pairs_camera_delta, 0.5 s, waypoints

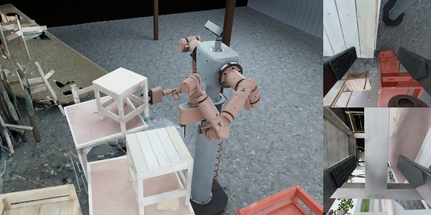R -166 -68 2474, -86 29 -41, 0 82 58, 82. L 159 135 1513, 1 82 57, 94 -20 29, 82. Camera 1471, 0 -83 -56

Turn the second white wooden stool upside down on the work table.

R: position x=-35 y=+11 z=-18 rotation rx=-0.4 ry=-0.1 rz=-0.5 grip=-1 | L: position x=+0 y=+0 z=+0 rotation rx=-0.1 ry=+0.0 rz=+0.0
